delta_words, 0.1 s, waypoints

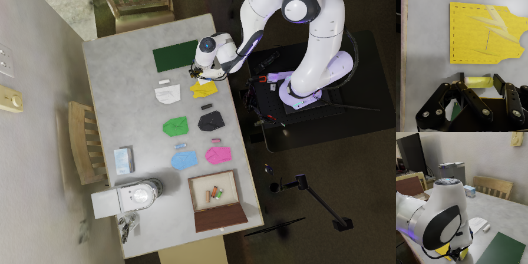R 13 1397 459, -8 100 -4, -91 -9 -40, 59. Camera 1414, 0 99 10, 100 0 0

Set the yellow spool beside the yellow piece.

R right 3 tipaway 0 close 40
